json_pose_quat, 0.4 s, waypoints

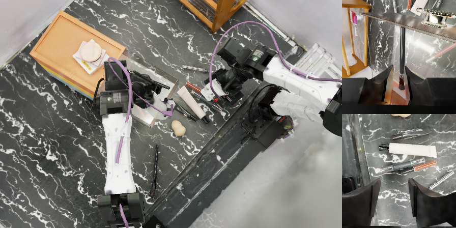R 153 -202 88, 9 64 -76, 100 -8 5, 56. L 323 -59 192, -11 -63 -77, -32 76 -57, 20. Camera 46 119 1264, 14 -15 -98, -71 -70 0
{"right": {"position": [0.153, -0.202, 0.088], "rotation": [0.215, -0.682, -0.644, -0.270], "gripper": 0.056}, "left": {"position": [0.323, -0.059, 0.192], "rotation": [0.104, 0.135, -0.931, 0.322], "gripper": 0.020}}

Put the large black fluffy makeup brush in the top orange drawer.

{"right": {"rotation": [0.215, -0.682, -0.645, -0.271]}, "left": {"position": [0.323, -0.040, 0.268], "rotation": [0.106, 0.179, -0.928, 0.310], "gripper": 0.019}}
